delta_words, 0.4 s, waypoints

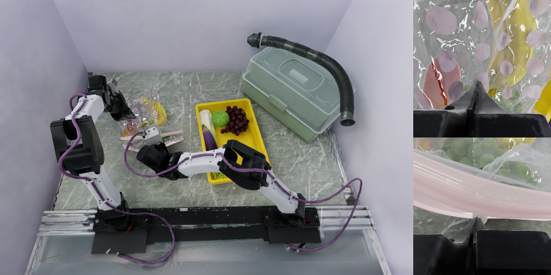R -186 898 476, -34 46 82, 90 -10 42, 0. L -293 852 608, 28 81 51, 83 -47 30, 0. Camera 942, 1 86 51, 100 -1 0

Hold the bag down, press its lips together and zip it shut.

R left 56 near 22 tipnear 2 ccw 3 tipleft 5 L left 10 down 3 away 17 tipaway 3 ccw 1 tipleft 3
